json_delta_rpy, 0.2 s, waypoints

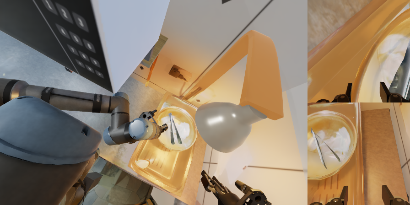R 304 -822 285, 60 9 -80, -1 -99 -11, 54. L 430 -578 141, 40 -38 -83, 65 -52 55, 44. Camera 176 -459 772, 56 -1 -83, 39 -88 27

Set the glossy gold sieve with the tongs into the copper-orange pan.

{"right": {"position": {"x": 0.0, "y": -0.1, "z": 0.2}}, "left": {"position": {"x": -4.6, "y": 5.2, "z": 23.0}}}
